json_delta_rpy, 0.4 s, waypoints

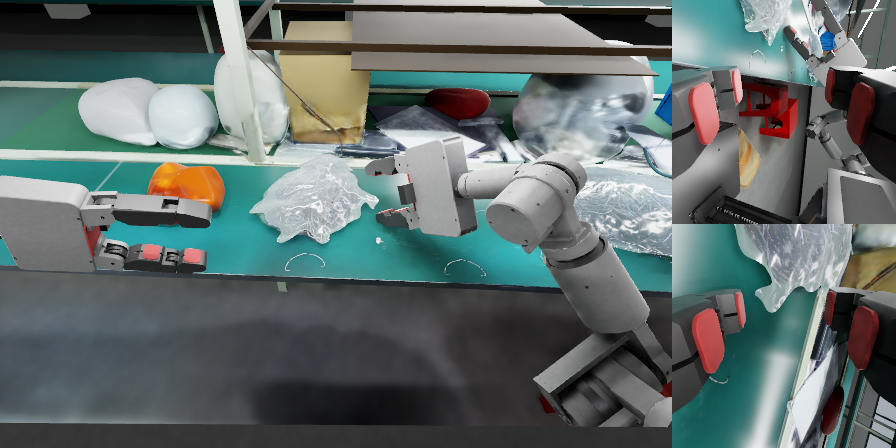R 761 -108 63, 67 37 -64, 60 23 77, 106. L 537 261 139, 18 -93 -32, 0 -32 95, 106. Base. Head 0 46. Camera 137 1 601, 69 0 -72, 1 -100 0

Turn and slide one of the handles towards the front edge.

{"right": {"position": {"x": 5.4, "y": -5.2, "z": 0.0}, "rotation": {"roll": -0.1, "pitch": 0.0, "yaw": -3.9}}, "left": {"position": {"x": -0.6, "y": 0.7, "z": -0.6}, "rotation": {"roll": -0.3, "pitch": 0.2, "yaw": 0.1}}, "base": {"forward": 0.0, "left": 0.0, "turn_left": 0.1}, "head": {"pan": 0.0, "tilt": -0.2}}
